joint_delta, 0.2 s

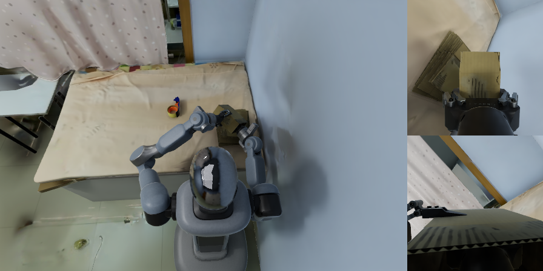R joints -56 83 33 106 51 -37 -8, 608 -116 219, 86 50 -7, 34 -66 -67, 58. L joints 2 -69 25 -105 -144 -11 -70, 534 -135 246, 46 -58 -67, 37 -56 74, 79. Camera -165 28 1300, 49 -1 -87, -5 -100 -1

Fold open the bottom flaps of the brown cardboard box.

R500500500500500500500499 L497516458588422618524487
